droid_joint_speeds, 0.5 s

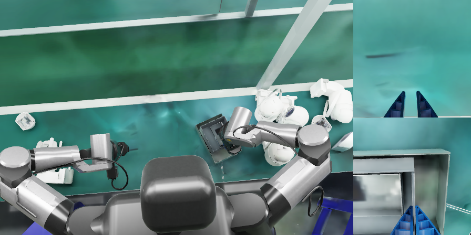R joints -71 -74 92 -113 107 -59 -138, 296 -249 78, 0 0 -100, -94 -35 0, 2. L joints -71 71 -94 -127 -134 -60 1, 326 218 94, 26 0 -97, -1 100 0, 13. Camera 20 -33 1331, 32 -1 -95, -8 -100 -1

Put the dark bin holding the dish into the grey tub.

[0.09, 0.11, 0.04, 0.13, 0.09, 0.09, 0.01, 1.00, 0.00, 0.00, 0.00, 0.00, 0.00, 0.00, 0.00, 0.87]
